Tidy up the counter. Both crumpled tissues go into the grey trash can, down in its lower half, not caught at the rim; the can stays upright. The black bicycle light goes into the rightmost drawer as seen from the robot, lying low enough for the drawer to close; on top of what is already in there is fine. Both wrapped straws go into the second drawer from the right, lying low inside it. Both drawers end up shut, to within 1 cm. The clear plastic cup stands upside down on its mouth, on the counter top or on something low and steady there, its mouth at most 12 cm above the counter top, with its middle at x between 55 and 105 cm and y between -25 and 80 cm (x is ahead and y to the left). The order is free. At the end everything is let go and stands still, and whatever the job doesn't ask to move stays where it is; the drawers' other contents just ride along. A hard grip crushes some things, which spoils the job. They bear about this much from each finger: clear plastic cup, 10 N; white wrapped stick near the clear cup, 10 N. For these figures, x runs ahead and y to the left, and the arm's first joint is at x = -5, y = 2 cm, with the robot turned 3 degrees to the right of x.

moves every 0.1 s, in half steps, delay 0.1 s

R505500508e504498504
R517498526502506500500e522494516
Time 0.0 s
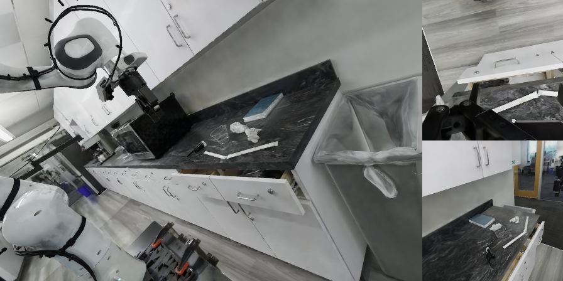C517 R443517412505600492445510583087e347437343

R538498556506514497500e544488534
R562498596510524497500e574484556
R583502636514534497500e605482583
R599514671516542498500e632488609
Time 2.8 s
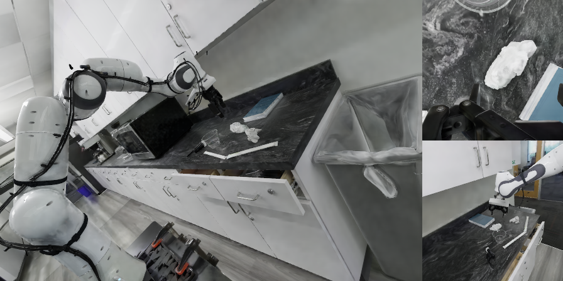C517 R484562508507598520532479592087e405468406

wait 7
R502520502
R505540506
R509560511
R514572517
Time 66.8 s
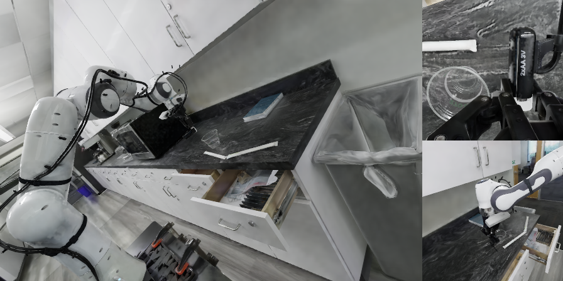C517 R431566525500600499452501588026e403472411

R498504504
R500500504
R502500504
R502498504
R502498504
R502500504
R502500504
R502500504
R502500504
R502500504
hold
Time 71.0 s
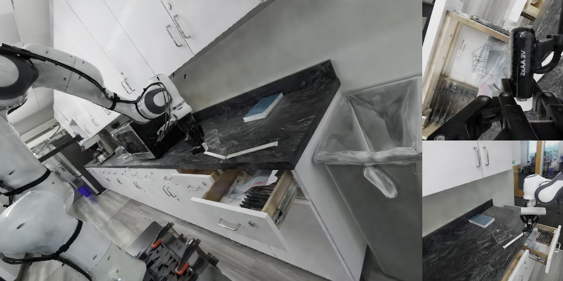C517 R448573454498600500538501593026e389442376

R501538417500534496490
R502538419500532496490
R502538419500532496490
R502538419500532496490
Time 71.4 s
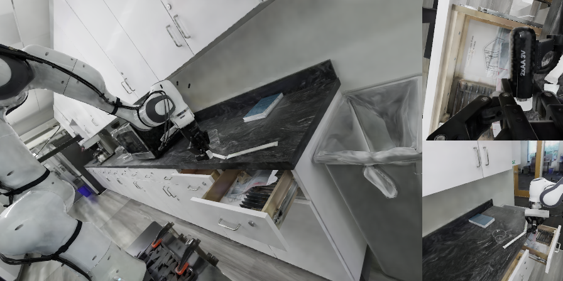C517 R450579444498600500551501586026e389442374

R502540421500532496490
R502542421500532496490
R501550432498528496490
R500560442498524496490
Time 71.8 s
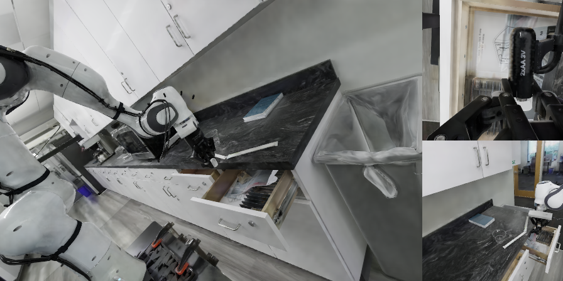C517 R452585434498600501563500577026e391442373

R496572460498516496490
R495582474500510498490
R493588487
R491590493
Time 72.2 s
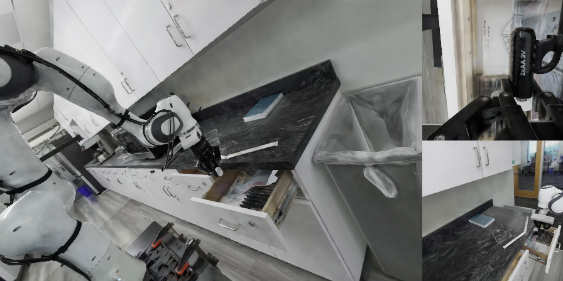C517 R453594428499600500569500572026e396444373

R492590497
R492590501
R494588505
R497588506
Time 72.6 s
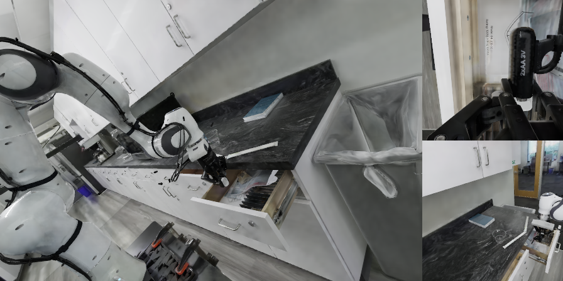C517 R452606427499600501570500572026e404450377

R497588506
R497582506
R497566506
R497556506
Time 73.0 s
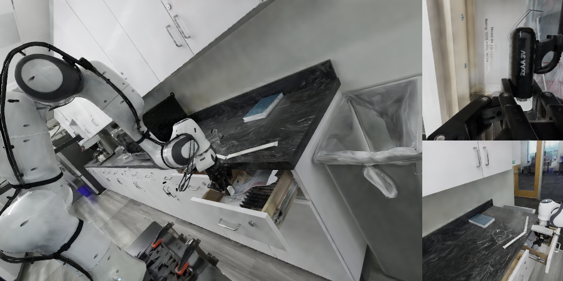C517 R452618427499600500570500572026e411457383

R497546506
R496540504
R496534502
R494530503
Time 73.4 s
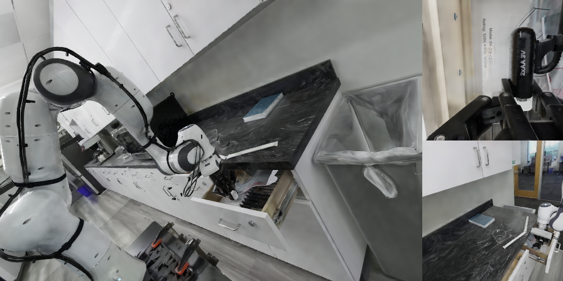C517 R453624427499600500570500572026e415462386

R494526503
R492526503
R492526503
R492524503
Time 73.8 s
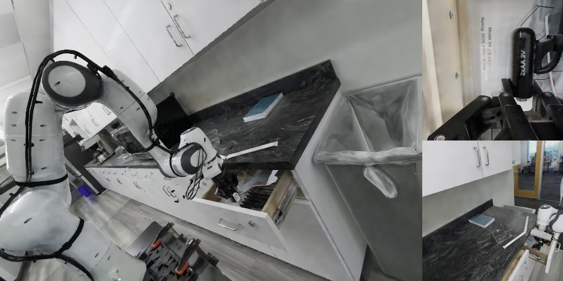C517 R453627427499600500570500572026e416464388

R492518503
R492512503
R492506503
R490504503
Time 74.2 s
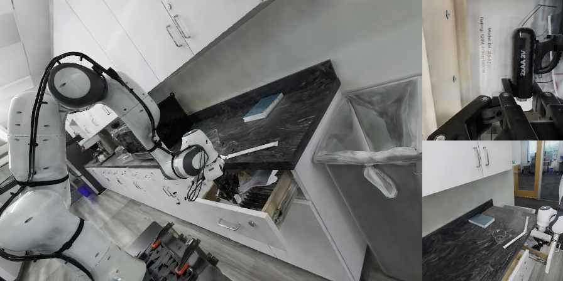C517 R453630427499600500570500572026e417466389

R490504501
R492502499
R494500499
R496500496
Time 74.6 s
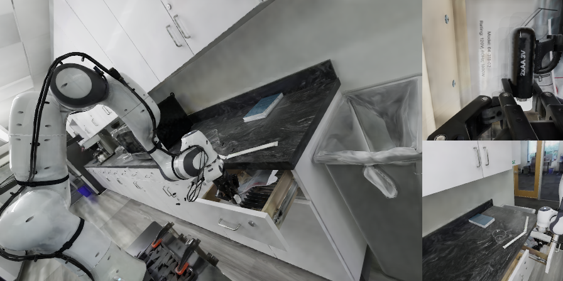C517 R452630428500600500570500572026e417467390

R498498496
R498498496
R498498498
hold
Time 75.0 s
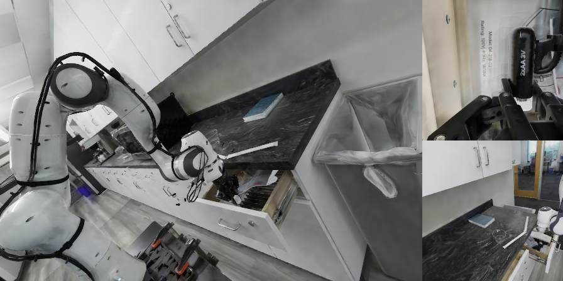C517 R452630428500600500570500571026e417467390

hold
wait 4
R500496500500500500517
R500496500500500500517
R500496500500500500517
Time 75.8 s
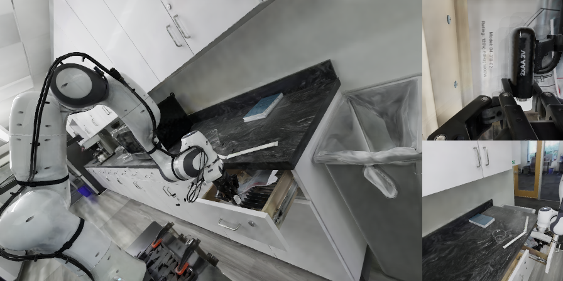C517 R452630428500600500570500571029e417467390

R500498500500500500510
R498498498
hold
hold
hold
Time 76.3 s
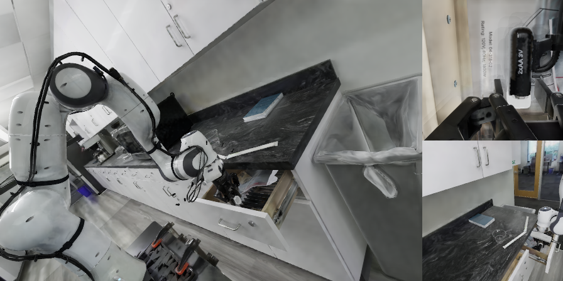C517 R452630428500600500570500571042e417466389

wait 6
R500476500
R500450500
R498422498498492500500
R493404493498486502500
R490390485496480504500
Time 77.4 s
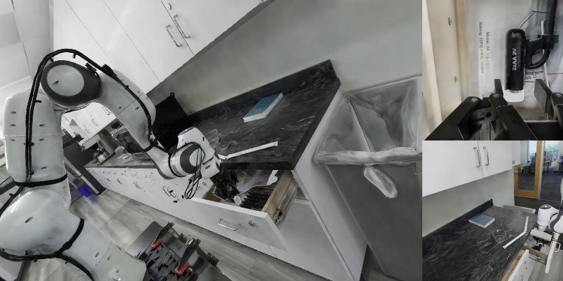C517 R452624429501600501569499572042e414462387

R488386479496476504500
R485390469496468504500
R480396464499462506500
R477428452499454506500
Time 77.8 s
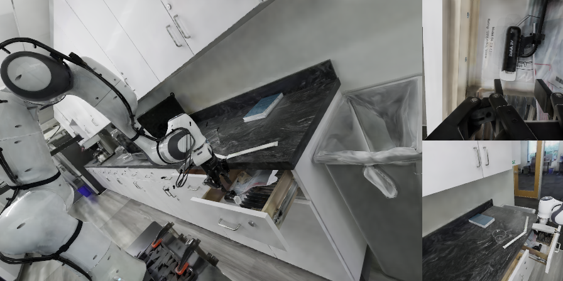C517 R452609428501600501560499580042e407452378

R476454442499448506500
R475480438497444506500
R475492438497442508500
R478498442499442508500
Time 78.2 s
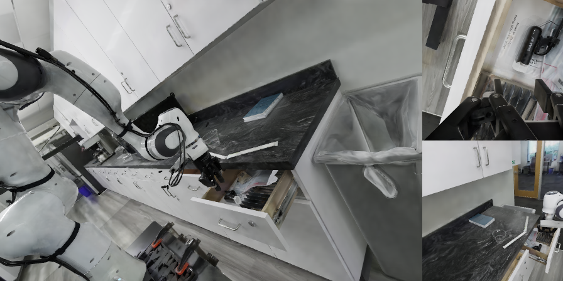C517 R449602420499600500538500593042e400446371

R482496444499442506500
R484496443499442506500
R484494445500440504500
R486494445500440504500
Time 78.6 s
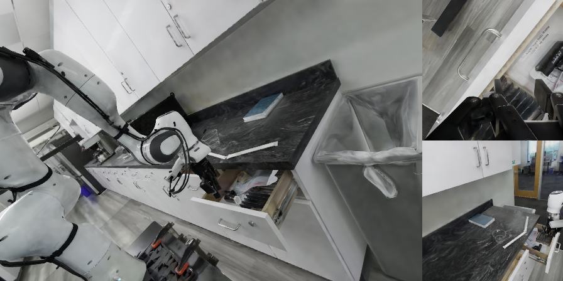C517 R446603412496600499510502599042e399445367

R486494445500440504500
R488494445500440504500
R490494445500440502500
R490494445500440502500
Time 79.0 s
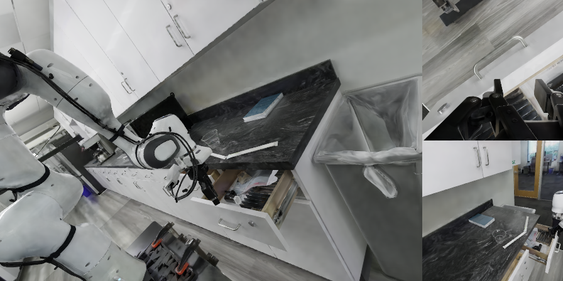C517 R443603404494600497481502598042e397443364

R490494445500438502500
R493508456500438502500
R498522464502440502500
R504546481502442502500
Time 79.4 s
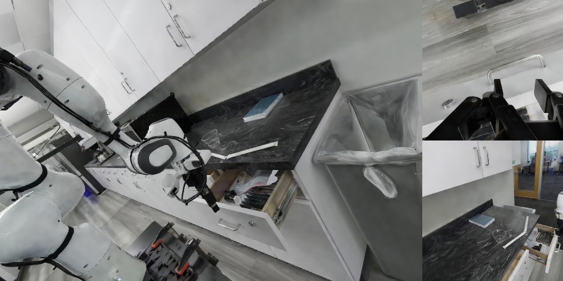C517 R440603395493600494453502588042e396442361

R510566495504446504500
R515568512504458504500
R523562528505468506500
R534544537504480504500
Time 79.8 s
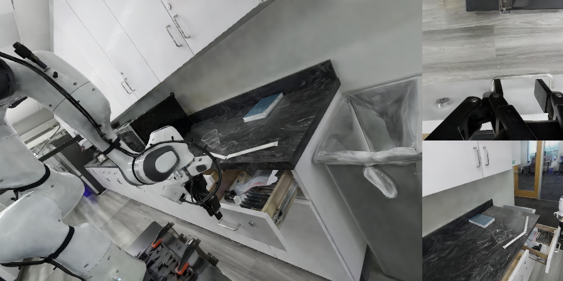C517 R439609392494600492433502575042e401445360

R542530540504488502500
R549520543506492497500
R553516545508494495500
R560518554513494491500
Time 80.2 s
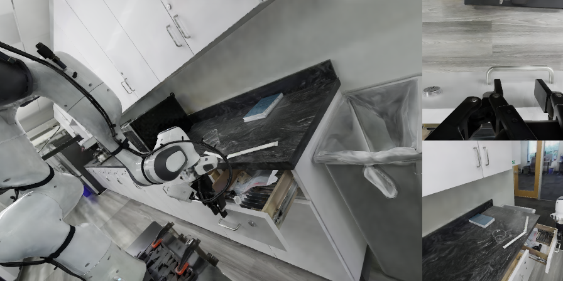C517 R442612396494600494430501571042e407449361

R569518563519496486500
R580518576524498479500
R587518583526500477500
R590520587526500477500
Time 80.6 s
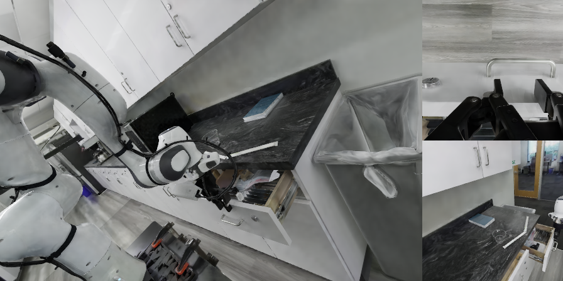C517 R448613402501600501428500569042e410451363

R592520587526502477500
R592520587526502477500
R590520587524500477500
R589522585524500477500
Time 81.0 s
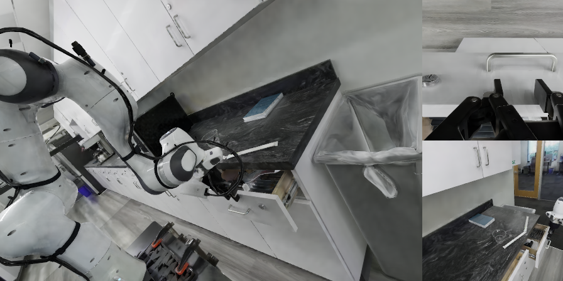C517 R457613411512598513428500570042e413455371

R587522585522500478500
R585522581522500478500
R578522576520500480500
R569522563516500482500
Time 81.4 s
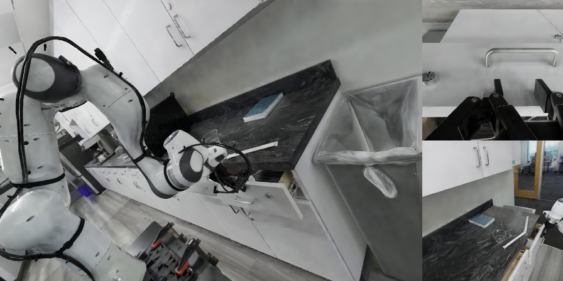C517 R465614420521595523429499570042e414460383

R562522554511498487500
R557520542507498489500
R552516535503498492500
R554510537503498492500
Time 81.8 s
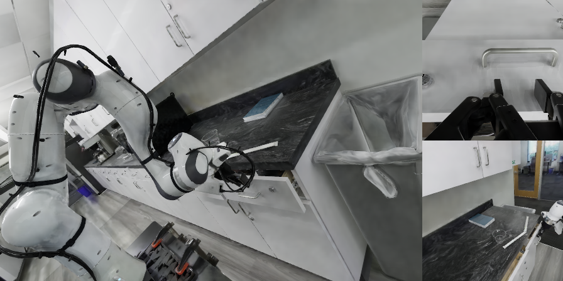C517 R469616425525593527429498570042e416464389

R559506540503498492500
R561506544503498492500
R563504546503498492500
R565504547503498492500
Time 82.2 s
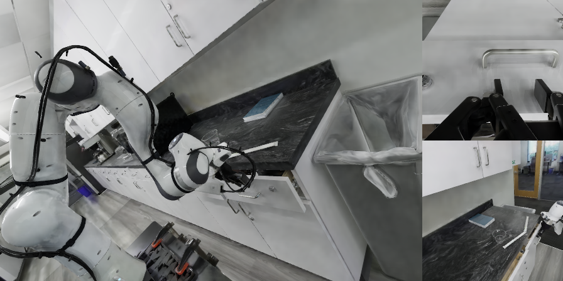C517 R469616426525593528429498570042e416465389

R565506547503500492500
R563506548503500494500e526524495
R559506542503500494500e523522493
R554506537503500494500
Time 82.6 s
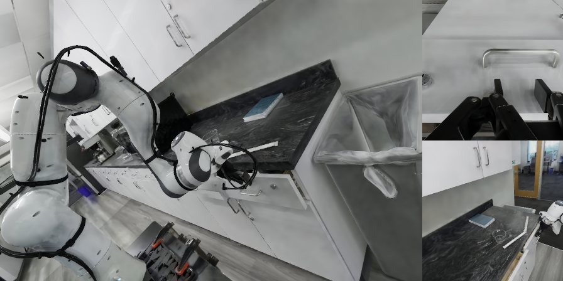C517 R472616428526593528428499570042e416466389

R547504529503500494500
R539506522
R532510515
R525514507
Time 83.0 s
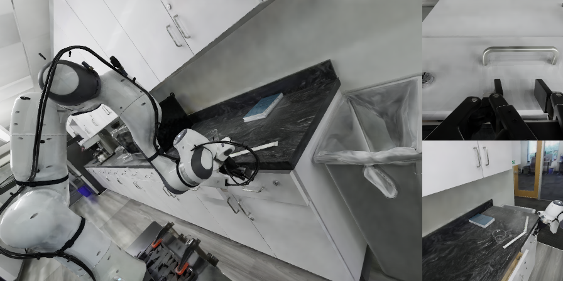C517 R475615432528592529429499570042e417466389

R516516502
R510516497
R504510498
hold
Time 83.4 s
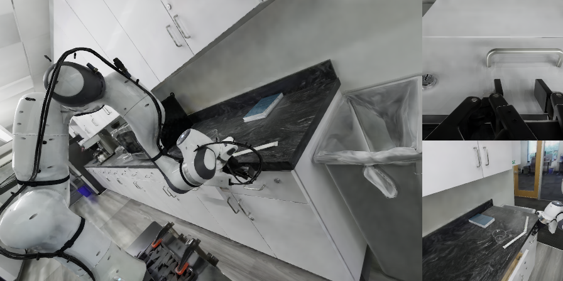C517 R478617432528591529429500570042e419468389

hold
R500496502
R500494502
R500494502
R500494502
R500494502
R500494502
R500494502
R500494502
R484486486496500504500
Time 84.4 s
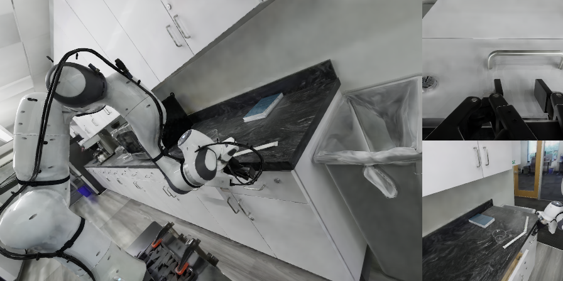C517 R478617432528592529428500570042e419468389

R469478469491500509500
R457464458489500511500
R448452445487500513500
R450438447489500513500
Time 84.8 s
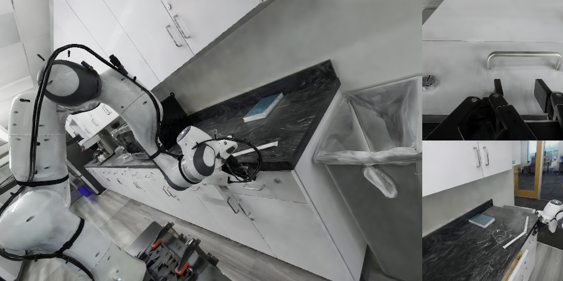C517 R477615431525593526428500569042e418465385

R455426453489502511500
R461420458491502511500
R464420462491502509500
R462422466491500509500
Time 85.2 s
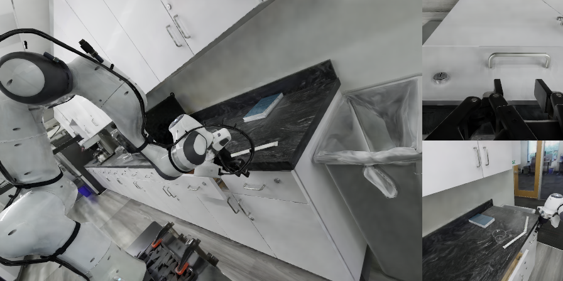C517 R473605427521595522429500570042e414456371

R460426466491498507500
R443420490493498507500
R427412510494498505500
R434438507
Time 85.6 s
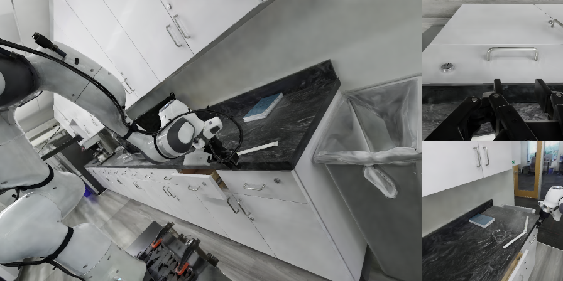C517 R470592427517597520429499570042e407448360

R453466493
R473490477
R485504475
R492506481
